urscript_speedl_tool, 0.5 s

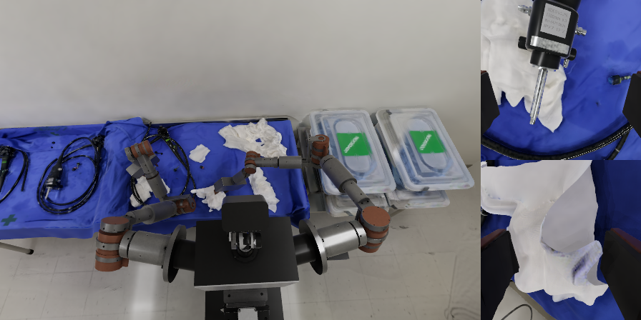R -104 1266 518, -54 84 -3, 80 52 30, 51. L -472 1177 604, -5 97 24, 71 -14 69, 72. Camera 1321, 0 87 49, 100 0 0

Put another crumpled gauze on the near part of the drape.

speedl(in_tool([0.026, -0.075, -0.165, 0.00, 0.00, 0.00]), a=5) # right
rq_move(75) # right
speedl(in_tool([0.000, 0.000, 0.000, 0.00, 0.00, 0.00]), a=5) # left
rq_move(0) # left
